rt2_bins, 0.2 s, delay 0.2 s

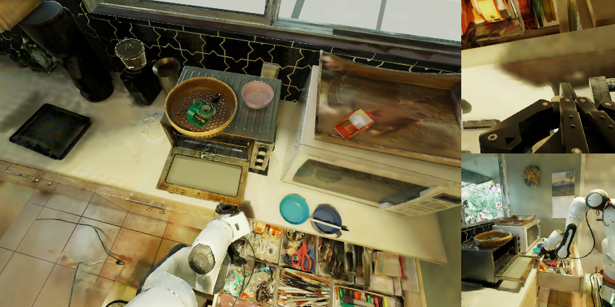R 555 -74 40, 60 -7 -80, 12 99 0, 0. Camera 362 -122 882, 43 16 -89, 34 -94 0

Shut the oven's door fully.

0 127 128 139 128 128 128 255
